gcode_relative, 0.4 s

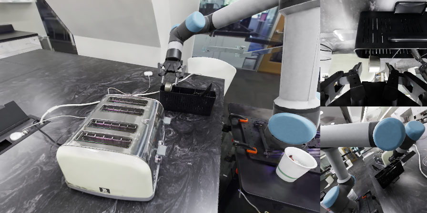R 539 -2 147, -9 78 -62, -99 -11 0, 52. Camera 396 632 462, 23 -79 -57, -95 -30 3

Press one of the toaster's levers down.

G91 G1 X-17.1 Y36.3 Z31.9 A-8.1 B-12.5 C8.4 S12.0
